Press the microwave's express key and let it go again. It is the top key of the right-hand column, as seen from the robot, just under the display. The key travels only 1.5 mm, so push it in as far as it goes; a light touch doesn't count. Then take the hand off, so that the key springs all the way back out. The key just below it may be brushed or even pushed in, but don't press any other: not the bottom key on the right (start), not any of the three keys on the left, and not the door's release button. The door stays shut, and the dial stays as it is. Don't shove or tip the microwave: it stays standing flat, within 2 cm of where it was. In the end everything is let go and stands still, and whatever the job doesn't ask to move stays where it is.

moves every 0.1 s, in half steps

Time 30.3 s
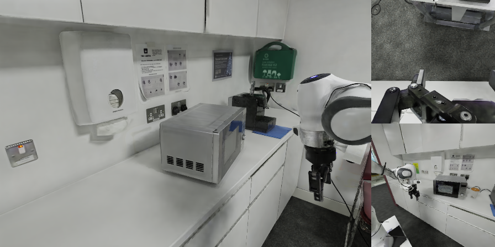C519 R602604384524597499433516427088e664508299

R498498529503498506460
R498496557506496513460
R498492583511494519460
R501492601511494521460
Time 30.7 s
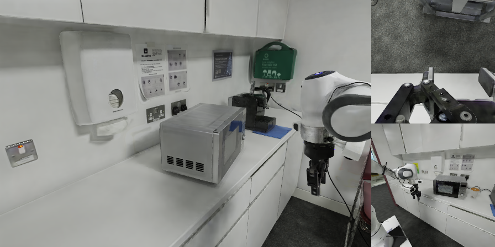C519 R602603390517599503433514427060e664508300

R500492607511492519460
R498496583508494513460
R495494586508492513460
R492492594510492515464
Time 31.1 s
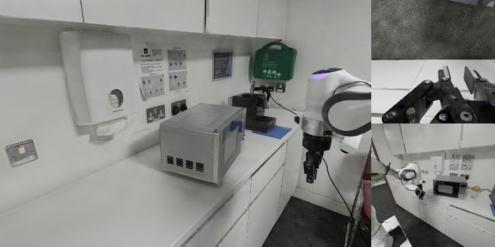C519 R602602402507599508434511426022e664507303

R492490606511492517473
R495492586508494513483
R493494588508494513493
R490492593509492517500
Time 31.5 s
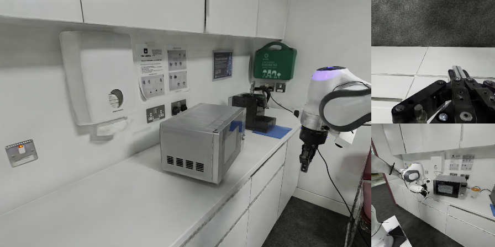C519 R602601414500599514435510425000e662507307

R487490603509492521500
R490492582506494515500
R491494586506494515500
R486492593509492517500
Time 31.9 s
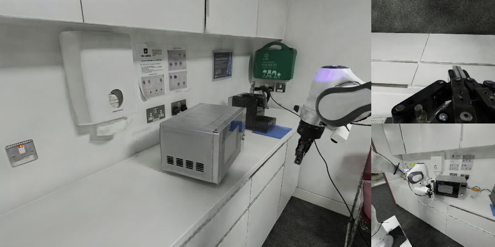C519 R602600425491598518436508424000e660506312

R485490605511492521500
R489494587508494515500
R487494589508494515500
R482492594509492519500
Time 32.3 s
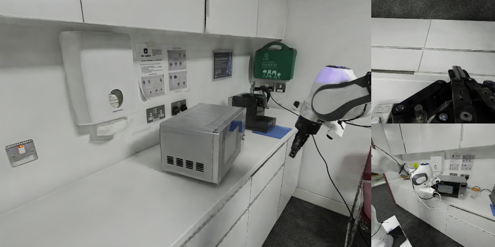C519 R602599437482596522437507422000e658505318

R481490606511492521500
R485492587508492515500
R488494593508492515500
R482492598511492517500
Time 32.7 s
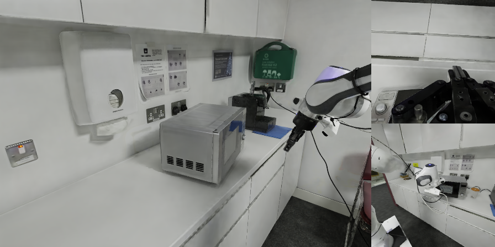C519 R601598448472593525439504421000e655506325

R484490612513492520500
R487494591510494515500
R488494595512494514500
R485492601512494514500
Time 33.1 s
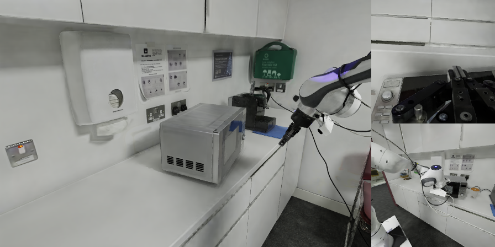C519 R600597460463588529441501419000e650507332

R485488614515492518500
R490492595512494512500
R490494598512494512500
R491492600512492514500
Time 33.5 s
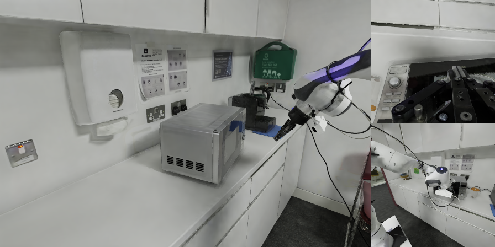C519 R599596472455583533442501418000e645509340

R490490611513492518500
R495492592508492513500
R494492594508492515500
R491490600511490517500
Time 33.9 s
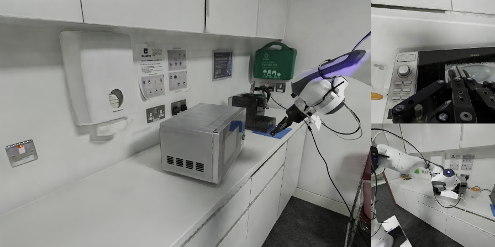C519 R599595483448577536444501417000e641512348

R488488611513490520500
R491492590510492515500
R490494595510492515500
R486490599511490517500
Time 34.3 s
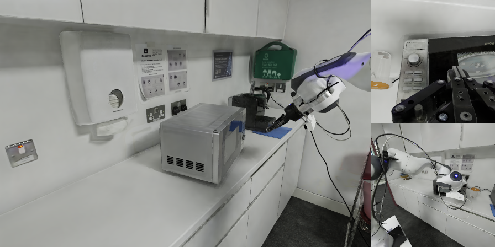C519 R599594495441571538446500416000e639517357

R484486612513490520500
R490490593511490517500
R490492597511490517500
R488490595513490516500
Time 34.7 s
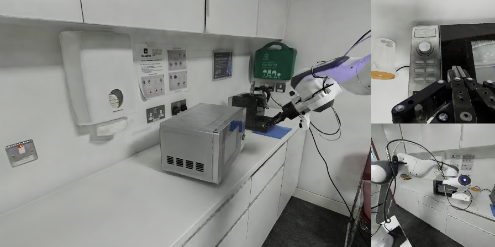C519 R598593506434564539448499414000e638523366

R488488595513492518500
R489490587513492516500
R490492570510492513500
R491490560508492511500
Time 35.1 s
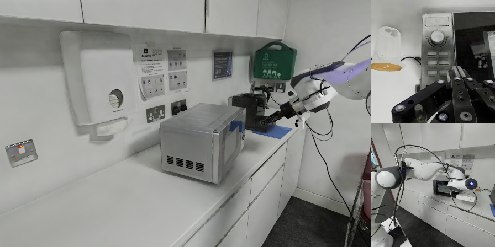C519 R598593516429558540450499413000e638530374

R490488554508494511500
R491486548507494509500
R492488544507494509500
R492490540507494507500
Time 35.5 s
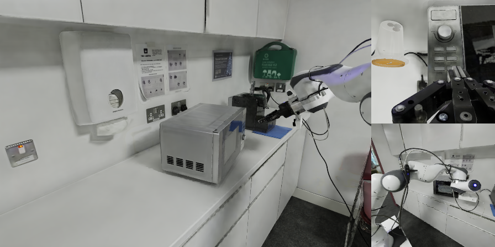C519 R597592521427555541451499413000e639534378

R493490537507494507500
R493490535507494507500
R495490533505494509500
R494492527505496507500
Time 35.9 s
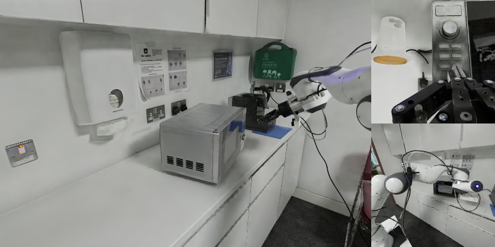C519 R597592524426553541452499412000e640537381

R495492521505496505500
R494492517505496503500
R494490513505496503500
R496490513505496503500
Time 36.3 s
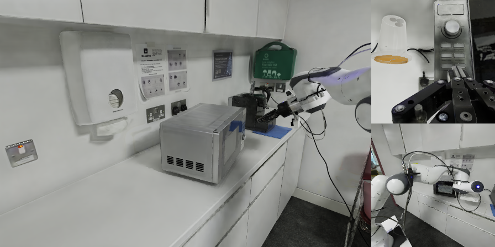C519 R597592525425553541452500412000e640538382

R496492511505496503500
R498494510
R499498508
R499498504
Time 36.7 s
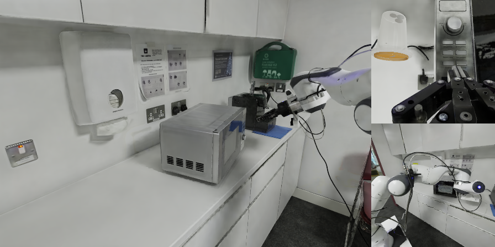C519 R596591526424551541453500412000e640539383

hold
hold
hold
hold
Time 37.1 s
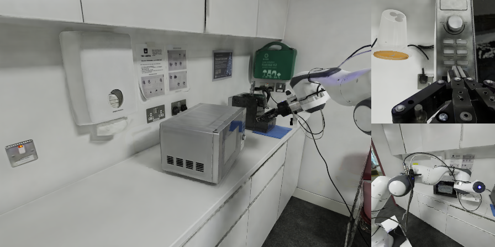C519 R596591527424551540453501411000e640540384

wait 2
R487516506
R472532516
R459542526
R454546533
R465536534
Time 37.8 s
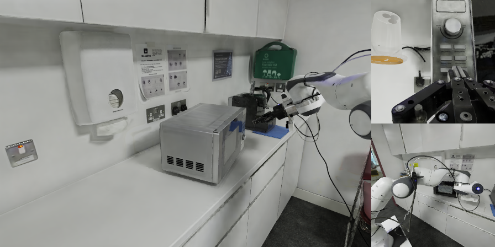C519 R591596528423550538456500410000e639544386

R469526535
R471516535500506498500
R474508532500508498500
R478504530500508498500
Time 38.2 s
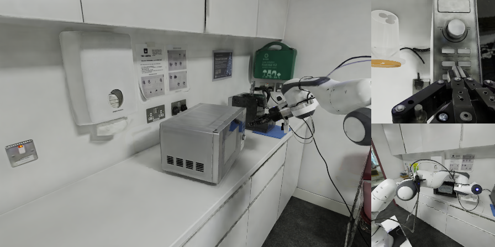C519 R587599530422550538456500410000e638549388

R480504525500508498500
R483502523500508498500
R487502522498508498500
R491502520498508498500
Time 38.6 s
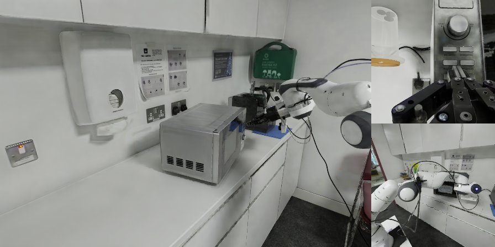C519 R584599532422550538456500410000e637551390

R493502519498508498500
R492504517499508496500
R492504517499508496500
R492504515499508496500
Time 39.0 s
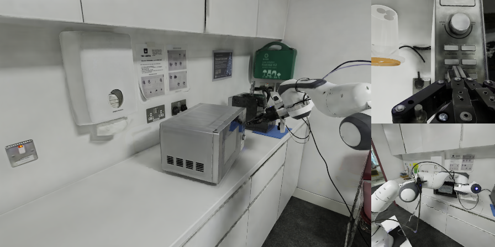C519 R583599533422549538456500410000e637553390

R490504516497508496500
R490504516497508496500
R490504518497508496500
R492504517497508496500
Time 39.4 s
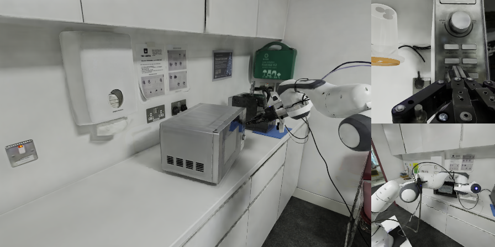C519 R583599533422549538456500410000e637553390

R494504515499508496500
R494504513499506496500
R494504513499506496500
R492504513499506496500
R492504511499506496500
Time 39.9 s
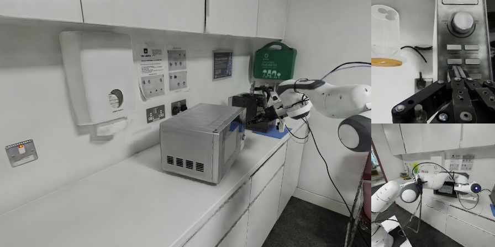C519 R583599534423550539455500411000e637554391

R491504507
R488502504
R486502502
R486502500
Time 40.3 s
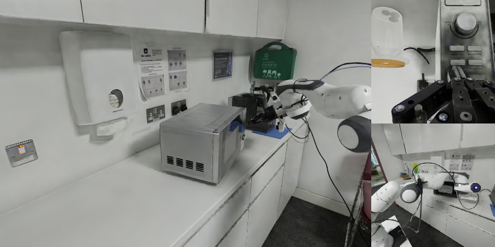C519 R584599535424551540453500412000e637554391

R486500500
R486500500
R486500500
R504498489
R525496480
R548484467
R566474456
R575464448
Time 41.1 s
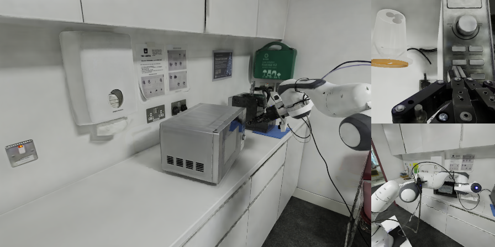C519 R587598535425551542452501412000e638552390

R563468450
R572458439498496502540
R580448427498494502540
R566458429498492500540
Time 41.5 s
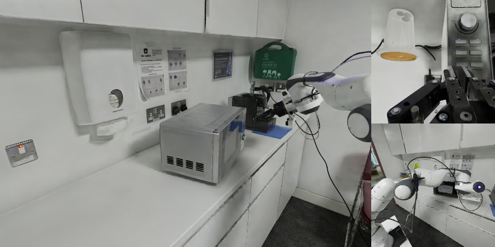C519 R596592533426550544450501414017e640545387

R549472436498492500540
R530490443498492500540
R517504449498490500540
R511508454498490498540
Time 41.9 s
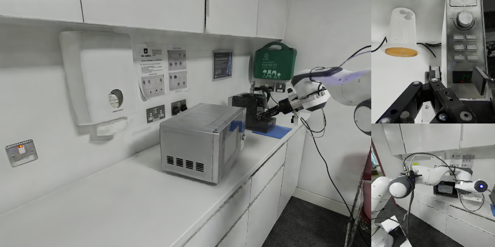C519 R599589530425550544450501413053e642541384

R510506458498490500539
R512504462496494501530
R516510469496496501521
R515518478494500501512
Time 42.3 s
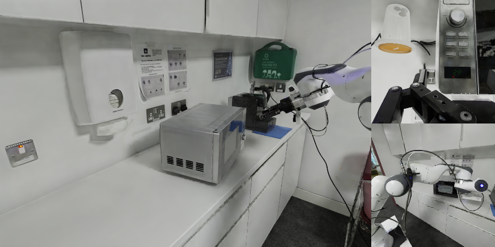C519 R599586526424550541453502412086e642538382

R512524486
R505524495
R500516500
R499506504
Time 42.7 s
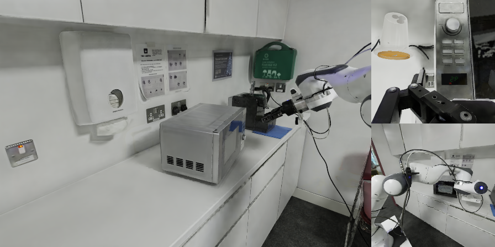C519 R601590524424551540453500412087e643537381

R497498507
R497496507
R497496507
R497496507
R497496507
R497498507
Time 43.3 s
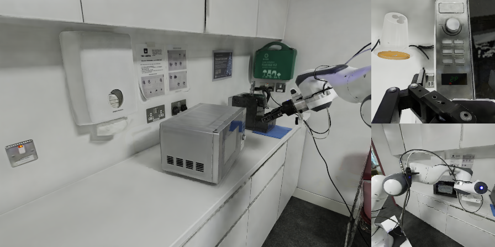C519 R601589524424551540453500412087e643537381

R497498507
R497500507
R499502506
R499504506
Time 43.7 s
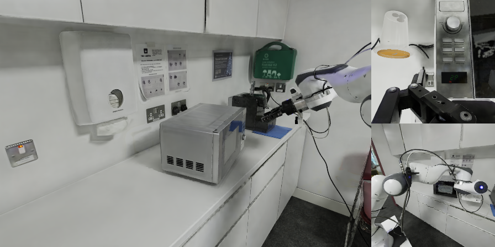C519 R601589524424550540453500412087e643537381

R499504504
R501504504
R501502504
hold
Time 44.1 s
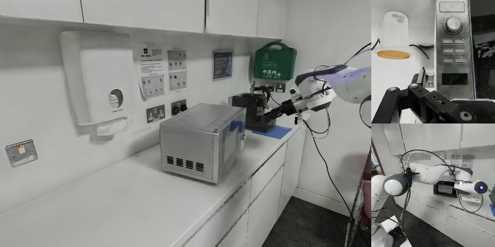C519 R601589525424551540453500412087e643537382

hold
hold
hold
hold
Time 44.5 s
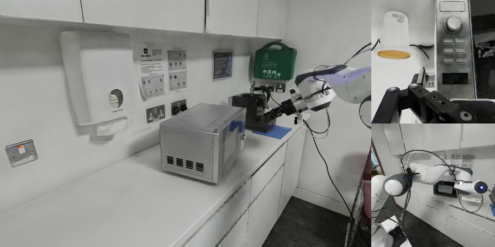C519 R600589525424550540453500412087e643537382

hold
hold
hold
hold
